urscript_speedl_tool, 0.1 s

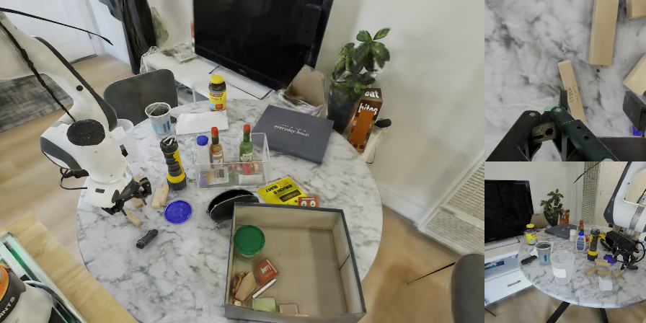R -318 689 485, -2 99 16, 81 -8 58, 60. Camera 743, 1 71 71, 100 -2 0

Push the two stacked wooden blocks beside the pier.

speedl(in_tool([0.020, 0.069, 0.009, -0.15, 0.29, 0.62]), a=5)
rq_move(81)
